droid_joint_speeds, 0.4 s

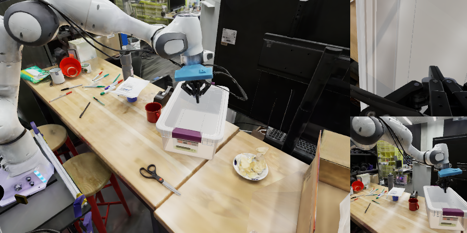R joints -16 24 -14 -91 1 125 -62, 625 -350 210, 8 -16 -98, -54 82 -18, 0. Camera 22 -794 699, 57 55 -62, 69 -72 0

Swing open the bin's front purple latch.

[-0.19, -0.09, -0.03, -0.09, 0.08, -0.16, -0.17, 1.00]
